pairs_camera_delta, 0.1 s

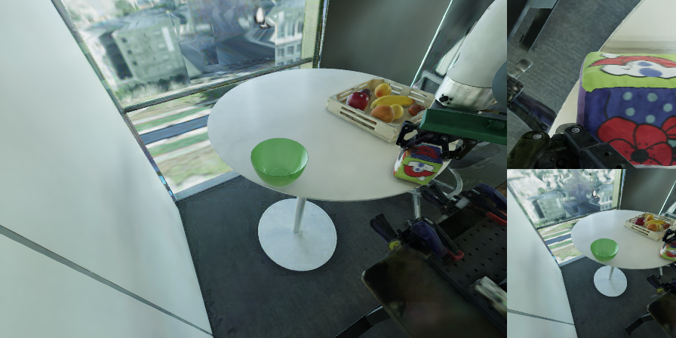R 436 -22 534, 7 70 71, -85 -33 41, 70. Camera 448, -8 -70 -71

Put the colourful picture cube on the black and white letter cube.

position x=+0 y=-22 z=-20 rotation rx=+0.2 ry=+0.3 rz=-0.1 grip=-41
